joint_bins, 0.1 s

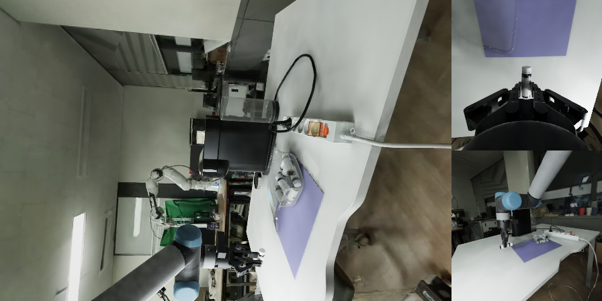R joints -172 -58 97 -130 -85 99, 610 243 88, 1 10 -100, -100 1 -1, 22. Camera 50 -483 309, 88 45 -11, -7 -9 -99

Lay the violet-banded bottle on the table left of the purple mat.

130 132 129 123 128 130 0
